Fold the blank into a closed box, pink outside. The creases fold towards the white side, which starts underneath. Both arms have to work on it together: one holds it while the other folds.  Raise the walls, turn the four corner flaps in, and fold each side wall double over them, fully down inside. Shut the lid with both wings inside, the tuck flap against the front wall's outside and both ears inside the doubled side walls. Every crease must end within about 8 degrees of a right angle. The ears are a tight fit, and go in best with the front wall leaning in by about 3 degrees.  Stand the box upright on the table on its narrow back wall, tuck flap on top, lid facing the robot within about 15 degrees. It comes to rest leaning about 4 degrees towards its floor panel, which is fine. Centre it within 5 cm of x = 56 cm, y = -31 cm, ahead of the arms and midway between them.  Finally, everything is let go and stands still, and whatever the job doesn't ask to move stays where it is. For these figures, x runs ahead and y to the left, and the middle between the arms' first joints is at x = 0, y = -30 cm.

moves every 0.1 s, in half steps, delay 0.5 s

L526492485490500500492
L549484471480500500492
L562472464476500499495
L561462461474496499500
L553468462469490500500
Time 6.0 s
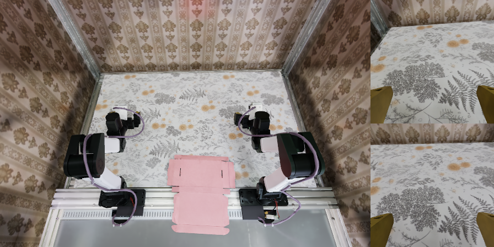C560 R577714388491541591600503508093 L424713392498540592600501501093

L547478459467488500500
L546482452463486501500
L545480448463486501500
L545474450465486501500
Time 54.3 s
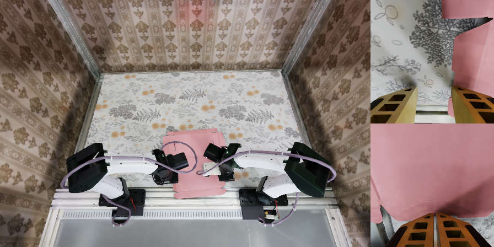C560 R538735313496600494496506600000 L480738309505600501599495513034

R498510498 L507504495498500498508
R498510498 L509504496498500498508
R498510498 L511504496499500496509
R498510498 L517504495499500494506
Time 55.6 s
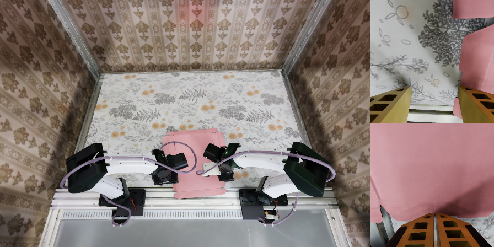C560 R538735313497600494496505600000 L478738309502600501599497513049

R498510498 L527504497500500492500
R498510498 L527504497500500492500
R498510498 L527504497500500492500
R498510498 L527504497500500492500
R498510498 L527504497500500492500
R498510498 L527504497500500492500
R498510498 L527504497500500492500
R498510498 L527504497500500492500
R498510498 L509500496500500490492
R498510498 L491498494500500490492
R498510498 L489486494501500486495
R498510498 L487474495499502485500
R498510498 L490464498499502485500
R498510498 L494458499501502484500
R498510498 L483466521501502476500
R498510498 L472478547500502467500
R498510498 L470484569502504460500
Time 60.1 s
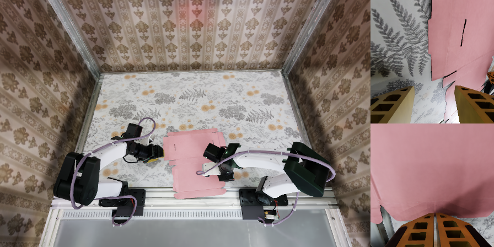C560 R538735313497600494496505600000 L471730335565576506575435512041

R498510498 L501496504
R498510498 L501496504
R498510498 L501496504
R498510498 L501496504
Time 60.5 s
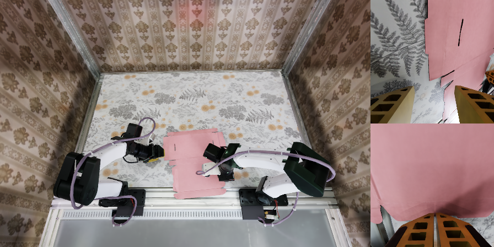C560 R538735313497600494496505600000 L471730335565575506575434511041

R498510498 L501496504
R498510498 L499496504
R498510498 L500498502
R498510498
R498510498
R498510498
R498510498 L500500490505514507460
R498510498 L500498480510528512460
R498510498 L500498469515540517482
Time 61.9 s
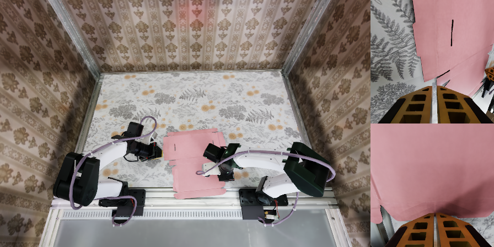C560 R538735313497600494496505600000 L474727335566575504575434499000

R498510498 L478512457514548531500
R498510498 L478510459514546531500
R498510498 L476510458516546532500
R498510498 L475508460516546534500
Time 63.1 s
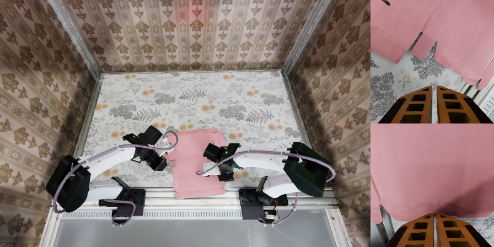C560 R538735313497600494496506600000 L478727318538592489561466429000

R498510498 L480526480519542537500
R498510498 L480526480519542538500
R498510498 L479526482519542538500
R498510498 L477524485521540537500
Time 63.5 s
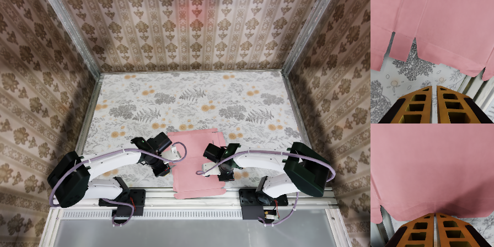C560 R538735313497600494496506600000 L480729311525596490542479412000

R498510498 L471520494516528532500
R498510498 L469522502513514527500
R498510498 L469524510508504522500
R498510498 L471528511506502520500
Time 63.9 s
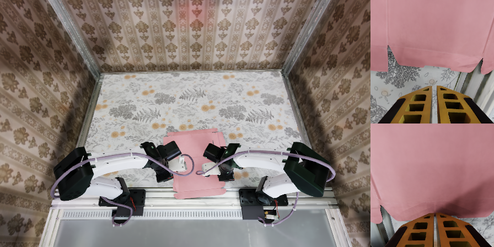C560 R538735313497600494496506600000 L482731306516598492524489404000

R498510498 L478530510507502518500
R498510498 L480528508507502516500
R498510498 L482526509505500515500
R498510498 L484522509505500513500
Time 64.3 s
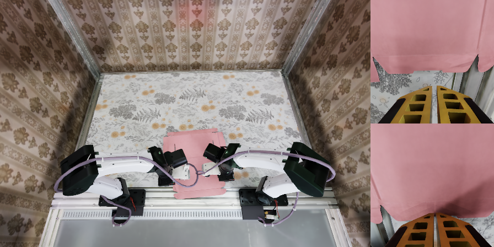C560 R538735313497600494496506600000 L482733304509600496513495401000

R498510498 L486522509505500513500
R498510498 L488520508506500511500
R498510498 L490518508506500511500
R498510498 L488516508506500511500
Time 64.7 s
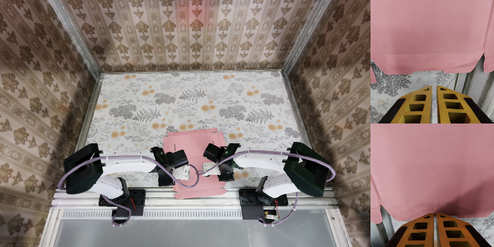C560 R538735313497600494496506600000 L482734304507600496513495401000

R498510498 L486516509506500511500
R498510498 L486514509506498511500
R498510498 L486514509506498511500
R498510498 L488510508506500509500
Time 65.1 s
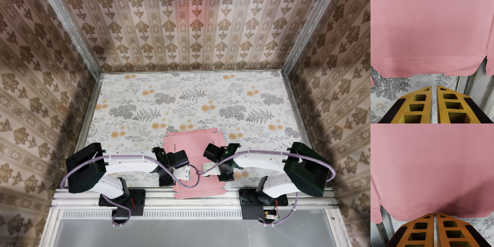C560 R538735313497600494496506600000 L482736304506600495512495401000

R498510498 L491506506505500507500
R498510498 L495502505
R498510498 L498502502
R498510498 L500500500
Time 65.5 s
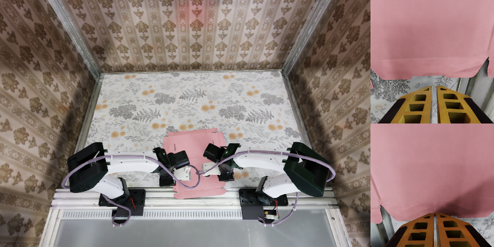C560 R538735313497600494496506600000 L481737305503600496512496401000

R498510498
R498510498
R498510498
R498510498
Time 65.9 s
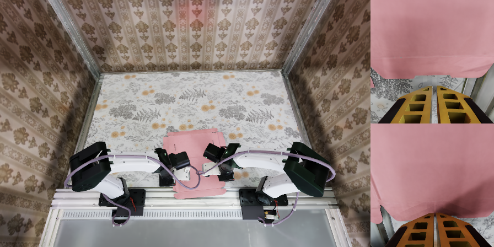C560 R538735313497600494496506600000 L481738305501600498512498401000

R498510498
R498510498 L502500498
R498510498 L506500499
R498510498 L510502500
R498510498 L512502500
R498510498 L515502499
R498510498 L518500500
R498510498 L520500500
R498510498 L520500502
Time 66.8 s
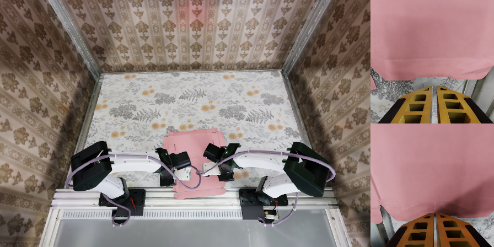C560 R538735313497600494496506600000 L482738306501600498512498401000

R498510498 L520500500
R498510498 L526500501499498494500
R498510498 L532500502500498492500
R498510498 L532500502500498492500
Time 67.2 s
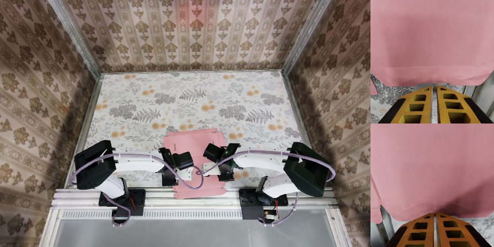C560 R538735313497600494496506600000 L483738306499600498512498401000

R498510498 L532500504500500490500
R498510498 L532500504500500488500
R498510498 L532500504501500486500
R498510498 L532500504501500486500
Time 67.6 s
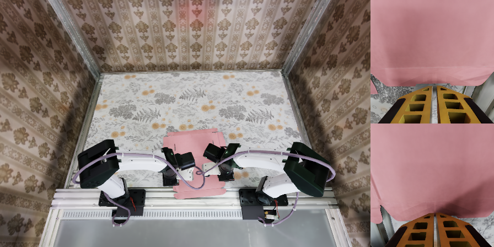C560 R538735313497600494496506600000 L483738306496600498512499401000

R498510498 L532500504500500488500
R498510498 L532500504500500488500
R498510498 L532500504500500488500
R498510498 L532500504503500486500
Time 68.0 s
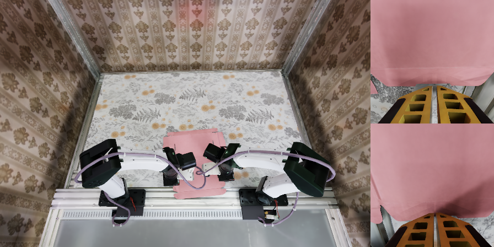C560 R538735313497600494496506600000 L483738306494600498512499401000

R498510498 L530500504503500486500
R498510498 L530500504503500486500
R498510498 L530500504501500486500
R498510498 L530500504501500486500
R498510498 L532500504501500486500
R498510498 L534500505502500480500
R498510498 L536500505503500474500
R498510498 L538500506502500468500
R498510498 L540500504503500464500
R498510498 L546500505503500466500
R498510498 L550500504502502470500
R498510498 L542502504500502478500
R498510498 L538502504500500478500
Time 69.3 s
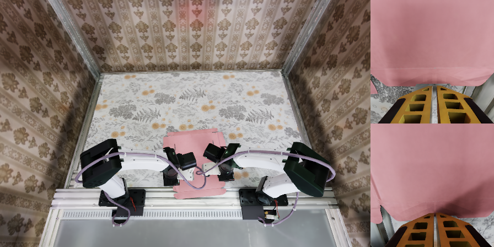C560 R538735313497600494496506600000 L483738306495600498513499401000

R498510498 L532502504500500478500
R498510498 L526502503500500478500
R498510498 L526502503500500480500
R498510498 L526502501500502480500
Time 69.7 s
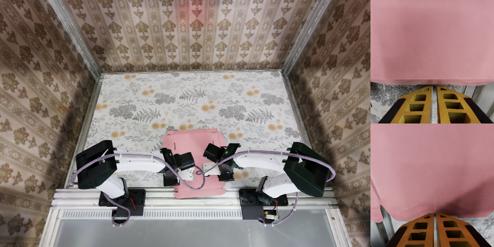C560 R538735313497600494496506600000 L485738306501600500513499401000

R498510498 L526502501500502482500
R498510498 L526502501500502482500
R498510498 L526502501500502482500
R498510498 L526502501500502482500
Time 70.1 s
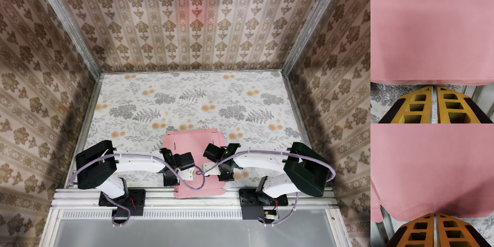C560 R538735313497600494496506600000 L485738306502600500513500401000

R498510498 L526502501500500482500
R498510498 L526502501500500482500
R498510498 L526502501500502482500
R498510498 L526502503500502482500
R498510498 L526502501500502482500
R498510498 L526502501500502482500
R498510498 L526502501500500482500
R498510498 L526502501500500482500
R498510498 L526502501500502469500
R498510498 L528500502500502459500
R498510498 L528500502502502451500
R498510498 L530500502502504449500
R498510498 L530500502502504449500
R498510498 L528498502502506449500
R498510498 L528498502502506462500
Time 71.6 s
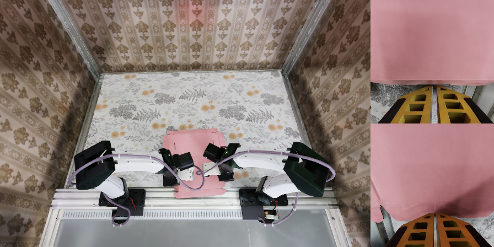C560 R538735313497600494496506600000 L485738306507600501513500401000

R498510498 L524500501501506474500
R498510498 L520500500502506482500
R498510498 L515502499501506486500
R498510498 L501506496500506492500
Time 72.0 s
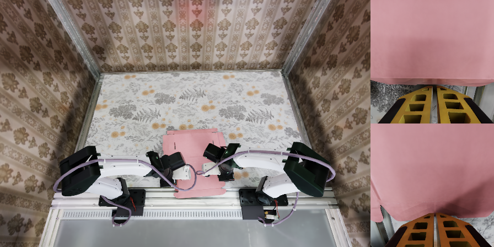C560 R538735313497600494496506600000 L487737306526597502514498401000

R498510498 L497508493499506496500
R498510498 L497504495499504496500
R498510498 L497502495
R498510498 L497502495
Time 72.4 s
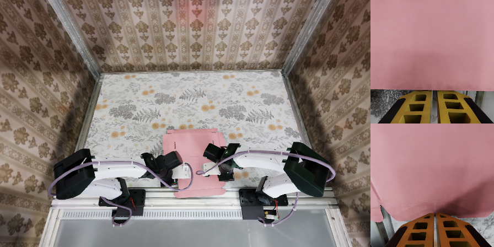C560 R538735313497600494496505600000 L490736307535593503514498401000

R498510498 L497502495
R498510498 L497502495
R498510498 L497502495
R498510498 L497502495
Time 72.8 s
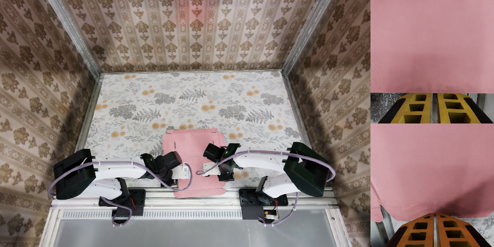C560 R538735313497600494496505600000 L491736307537593503512498401000

R498510498 L497502495
R498510498 L497502495
R498510498 L496502497
R498510498 L496502497
R498510498 L482496496
R498510498 L469488494
R498510498 L456482495
R498510498 L445480499501498506500
R498510498 L434486501490486508514
R498510498 L424494501478476508510
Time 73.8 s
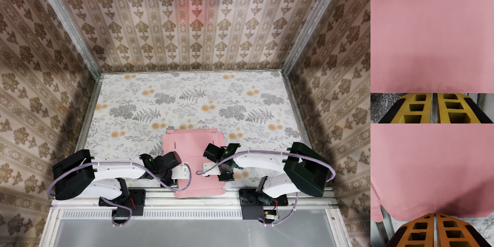C560 R538735313497600494496505600000 L490736306539592502511497401000

R498510498 L420494502471468504507
R498510498 L423494497467466501500
R498510498 L427492489464466499500
R498510498 L430492484462468498500
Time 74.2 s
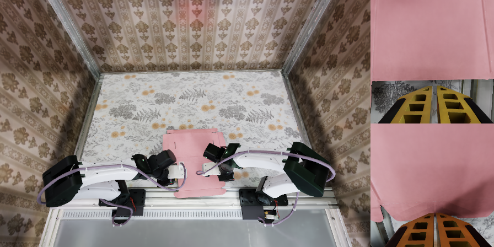C560 R538735313497600494496505600000 L488731307545589503512497401003

R498510498 L444498486460468498530
R498510498 L457504489460472498530
R498510498 L469508494458472496516
R498510498 L474506499460472494500
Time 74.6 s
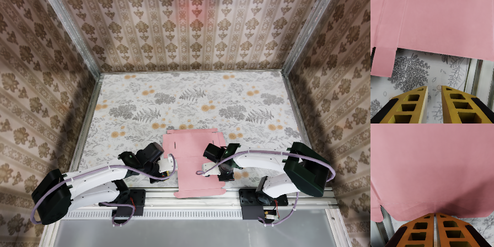C560 R538735313497600494496505600000 L479728311551586502530484406011

R498510498 L477504503461472492500
R498510498 L480500506463470490500
R498510498 L484494509464470489500
R498510498 L487492512464470489500
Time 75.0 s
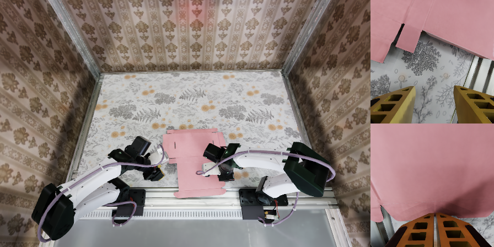C560 R538735313497600494496505600000 L474725315557582500545469416040

R498510498 L491490516464468489500
R498510498 L491486523464466487500
R498510498 L492482529466464487500
R498510498 L491482533466462485500
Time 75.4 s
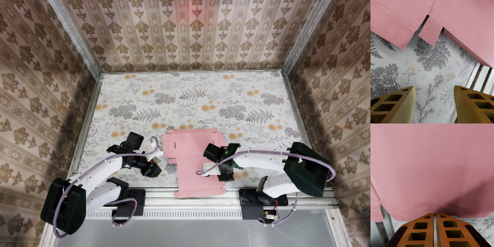C560 R538735313497600494496505600000 L471727318562578497555453431040

R498510498 L501484533466462485500
R498510498 L509486535466462485500
R498510498 L515488536466462485500
R498510498 L516490540466460485500
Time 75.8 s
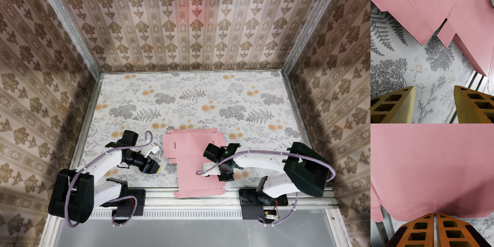C560 R538735313497600494496505600000 L469727322568573495561439449040

R498510498 L514490540466460485500
R498510498 L513492537468462487500
R498510498 L510496531469466490500
R498510498 L504498519475476493500
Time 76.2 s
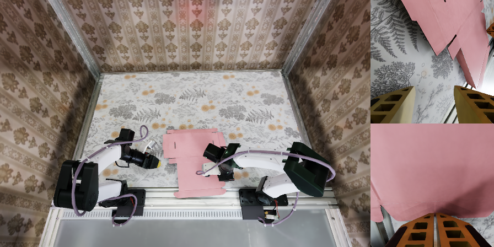C560 R538735313497600494496505600000 L470727326574567498563429468040

R498510498 L503502513476478495500
R498510498 L504504511475478495500
R498510498 L503506513473476492500
R498510498 L504508511473476494500
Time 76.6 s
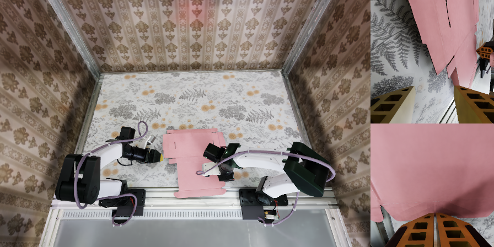C560 R538735313497600494496505600000 L472726332579561503561422486040

R498510498 L503508507478482496500
R498510498 L500504502482488498500
R498510498 L498504500485492501500
R498510498 L499506496485494501500
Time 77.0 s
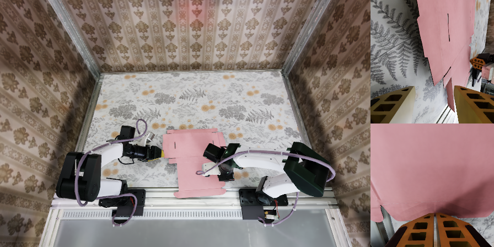C560 R538735313497600494496505600000 L473726335581558507558419496040

R498510498 L497506495487494502500
R498510498 L497506495487496502500
R498510498 L497506495489496502500
R498510498 L497506495491498502500
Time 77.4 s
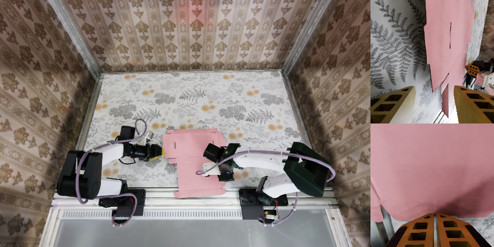C560 R538735313497600494496505600000 L473726337582556509556417503040

R498510498 L498502498493498503500
R498510498
R498510498
R498510498
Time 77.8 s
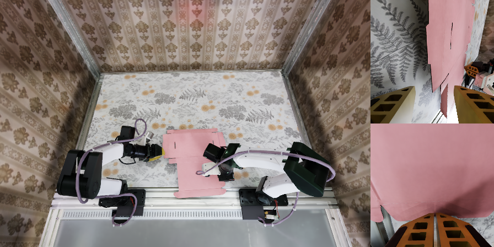C560 R538735313497600494496505600000 L473726336582557508556418506040

R498510498
R498510498 L499500504
R498510498 L499500506
R498510498 L499500506
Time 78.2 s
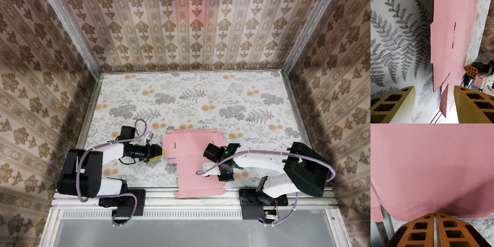C560 R538735313497600494496505600000 L473727336582557507556418509040

R498510498 L497502504
R498510498
R498510498
R498510498
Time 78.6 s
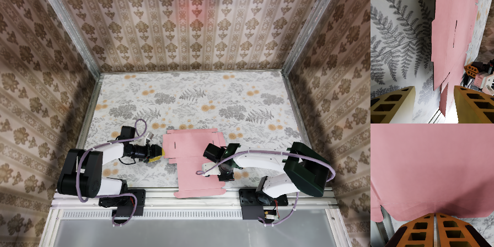C560 R538735313497600494496505600000 L473726336582557507556418509040

R498510498
R498510498
R498510498
R498510498 L510500500501500496493
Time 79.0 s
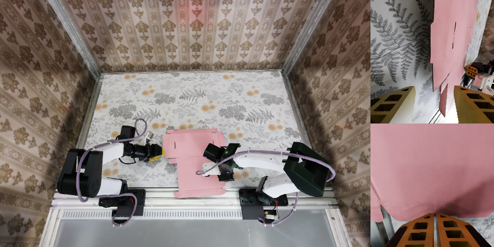C560 R538735313497600494496505600000 L473726336582557507557418509040

R498510498 L520500502502500492493
R498510498 L524498503502500490495
R498510498 L525498505502500488500
R498510498 L524498503502500488500
R498510498 L524498501502500488500
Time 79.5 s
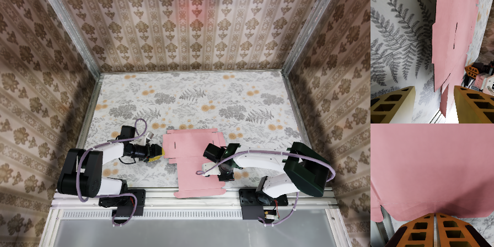C560 R538735313497600494496505600000 L473727336581558507557418509037

R498510498 L527496499503500486500
R498510498 L527496499501500484500
R498510498 L521496498501500486500
R498510498 L515492497502500488500
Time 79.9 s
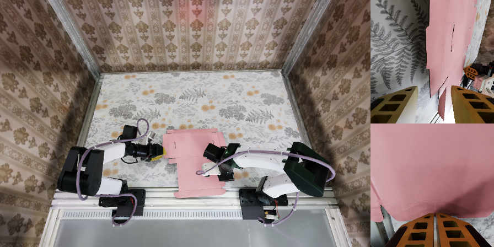C560 R538735313497600494496505600000 L476727337582556507556417509033

R498510498 L511490496502500488500
R498510498 L509490494502502488468
R498510498 L510490492502502490468
R498510498 L510492492502504490487
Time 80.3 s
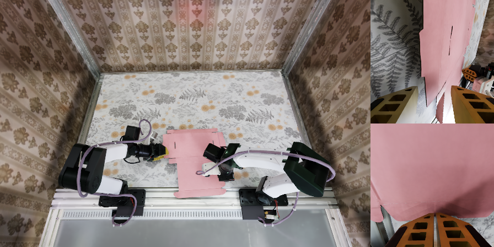C560 R538735313497600494496505600000 L478728338583555508554416510033

R498510498 L506496491501502494500
R498510498 L506494493501502494500
R498510498 L506492493499502494500
R498510498 L505492495
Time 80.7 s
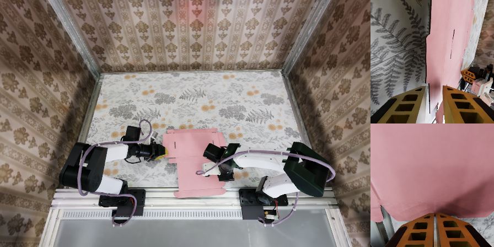C560 R538735313497600494496505600000 L479727339584553509552415509001

R498510498 L505494495
R498510498 L503496495
R498510498 L503498495
R498510498 L501498494
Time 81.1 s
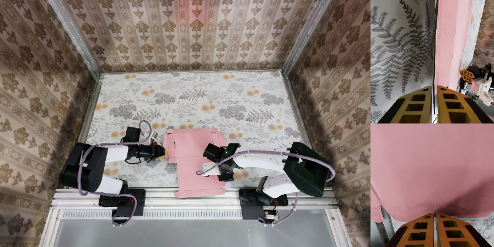C560 R538735313497600494496505600000 L479727338585552509551415509001

R498510498 L501498496
R498510498 L501500496
R498510498 L501500496
R498510498 L501500496
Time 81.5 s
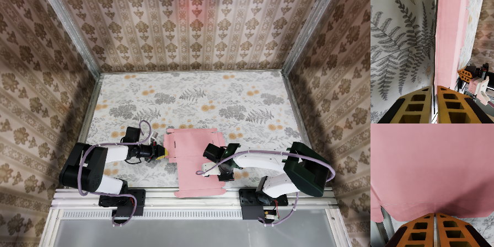C560 R538735313497600494496505600000 L479727338586551509550414509001

R498510498 L501500496
R498510498 L501502496
R498510498 L501502496
R498510498 L501502496
R498510498 L501502496
R498510498 L501502496
R498510498 L499502496
R498510498
R500496498
R502484498
R502472498
R502460500
R524446511497508504500 L497502504
R549436522493516507500 L493502515505494505500
R549448518493514505500 L492502517505494505500
